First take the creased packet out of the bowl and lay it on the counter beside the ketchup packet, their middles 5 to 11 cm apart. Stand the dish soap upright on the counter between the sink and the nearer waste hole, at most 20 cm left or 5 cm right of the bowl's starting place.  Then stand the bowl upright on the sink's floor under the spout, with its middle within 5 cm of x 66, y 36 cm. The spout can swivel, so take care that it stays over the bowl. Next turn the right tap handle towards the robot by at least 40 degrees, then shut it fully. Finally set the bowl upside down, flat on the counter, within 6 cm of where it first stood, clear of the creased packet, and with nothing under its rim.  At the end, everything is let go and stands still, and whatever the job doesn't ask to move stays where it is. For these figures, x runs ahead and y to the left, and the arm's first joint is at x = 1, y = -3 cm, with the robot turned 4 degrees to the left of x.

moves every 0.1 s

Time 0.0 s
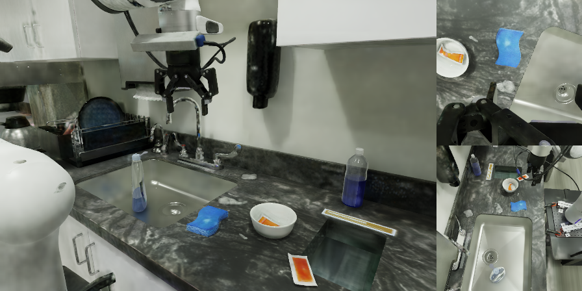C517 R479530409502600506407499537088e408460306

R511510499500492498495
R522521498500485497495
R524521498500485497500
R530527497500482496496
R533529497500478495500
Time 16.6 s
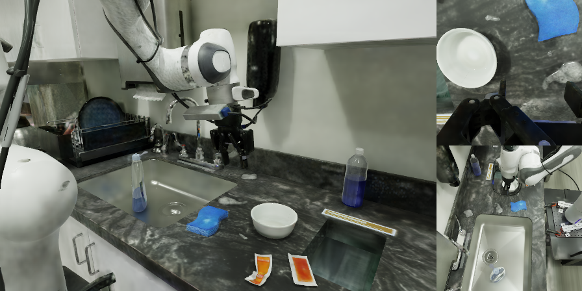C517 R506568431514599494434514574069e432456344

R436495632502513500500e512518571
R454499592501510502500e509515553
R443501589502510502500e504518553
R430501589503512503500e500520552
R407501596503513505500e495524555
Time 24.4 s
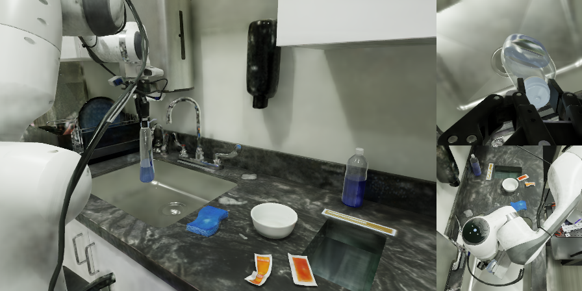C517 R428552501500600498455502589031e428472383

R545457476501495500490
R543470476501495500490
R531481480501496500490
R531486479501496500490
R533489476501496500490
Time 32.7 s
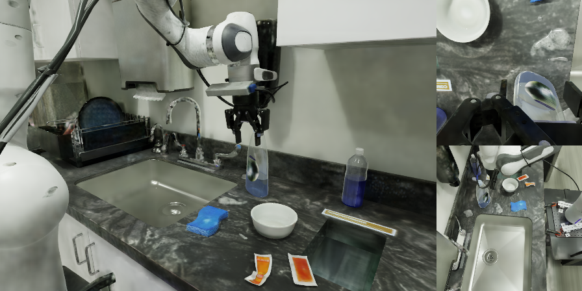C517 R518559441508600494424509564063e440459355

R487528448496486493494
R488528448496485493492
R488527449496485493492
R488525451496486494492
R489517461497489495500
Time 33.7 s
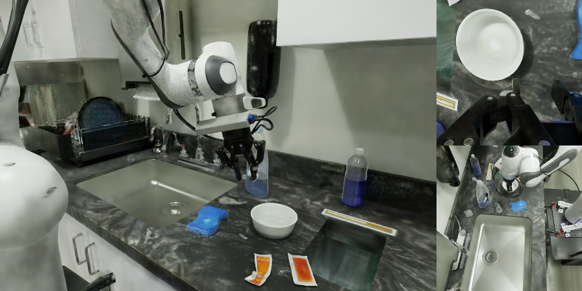C517 R516575419522597489413524543042e434456345

R495506479499495498500
R495505480499495498500
R496504481499495498500
R497503481499495498500
R497503482499496498500
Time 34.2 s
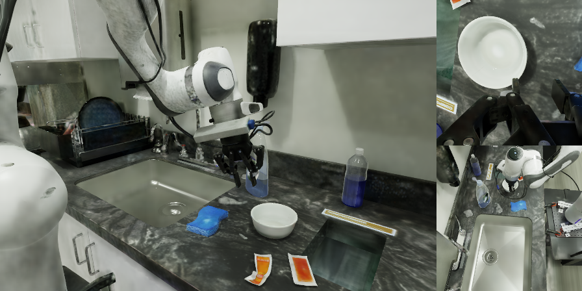C517 R515578416524596489412527539042e434455344

R497501484500497499500
R497500486
R497499488
R497498489
R497498490
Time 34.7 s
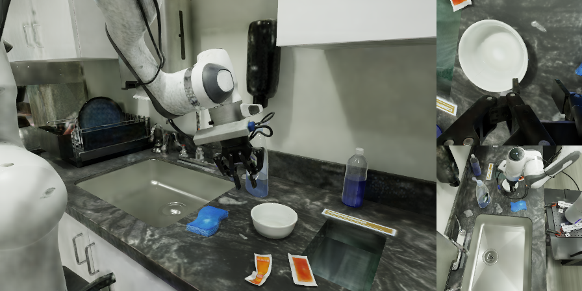C517 R515578415524596489412527538042e433455343

R497498490
R497498491
R498498493
R498499497
hold
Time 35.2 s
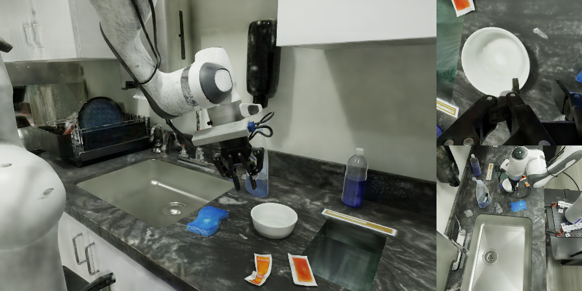C517 R514578412525596489411527537042e431455341

hold
R500501502
R501501502
R502501501
R502501501
R502501501
R501501501
R501501502
R501501502
R505514499
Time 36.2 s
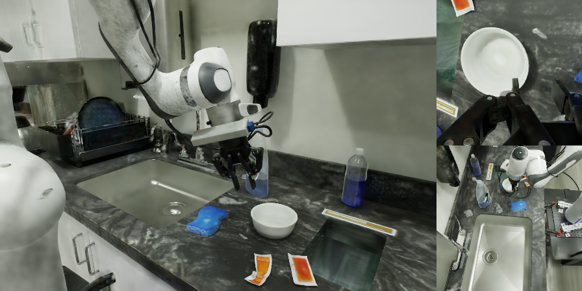C517 R514578412525596490411527537042e432455341

R509526497
R508525496
R508529495
R507528495
R507526495
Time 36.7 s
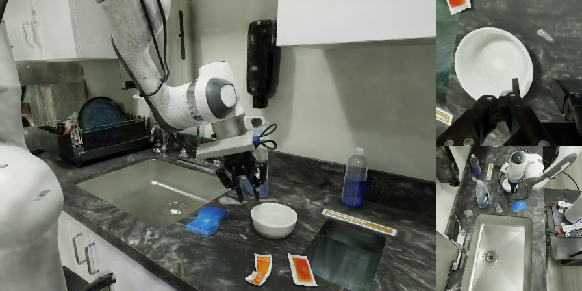C517 R517587411525596489410527535042e436456346

R505519496
R505517496
R504514497
R504512497
R504512497
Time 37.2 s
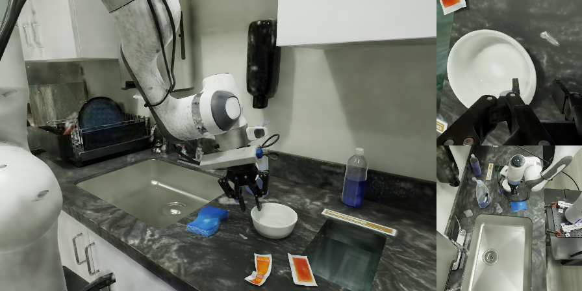C517 R518593410525596489410527535042e440457349

R504511497
R503508497
R503508497
R504508498
R504507498
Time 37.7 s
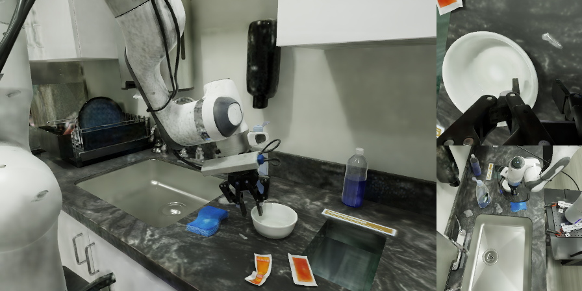C517 R519596410525596489410527535042e442458351

R503505498
R503503498
R503501499
R503500499
R503499499
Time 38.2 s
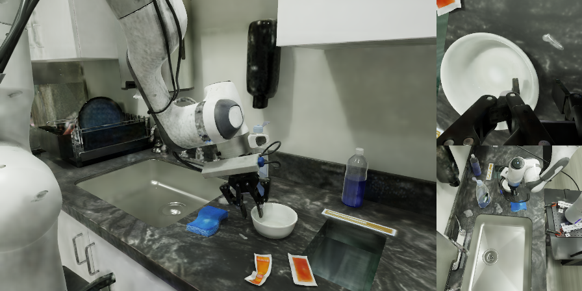C517 R519597410525596489410527536042e442459351

R502500499
hold
hold
hold
R499500502
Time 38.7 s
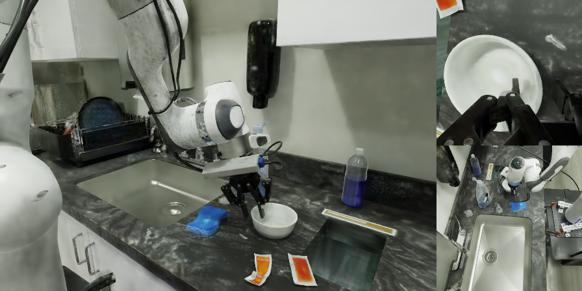C517 R520597409525596489411527537042e443459351

hold
hold
hold
hold
hold
